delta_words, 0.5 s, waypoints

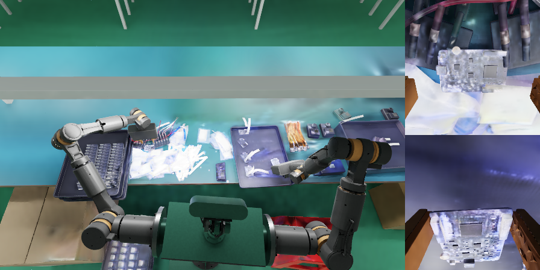R 435 1112 462, -11 91 39, -96 0 -26, 40. L -310 1099 614, 0 100 1, 99 0 13, 57. Camera 1170, 1 86 51, 100 -1 0

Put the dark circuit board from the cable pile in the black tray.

R right 15 down 41 near 5 cw 1 close 14 L close 1
